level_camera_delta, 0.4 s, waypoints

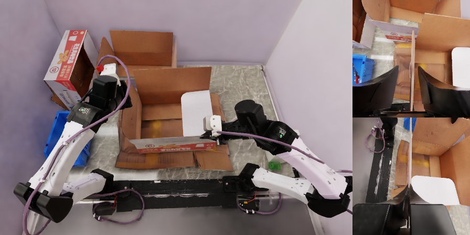R 115 655 306, -88 47 7, -7 -28 96, 2. L -189 657 468, 3 55 83, 98 -16 7, 51. Camera 943, 3 86 50, 100 -4 0

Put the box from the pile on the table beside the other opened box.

R499502501499500499498 L509468423530499496499
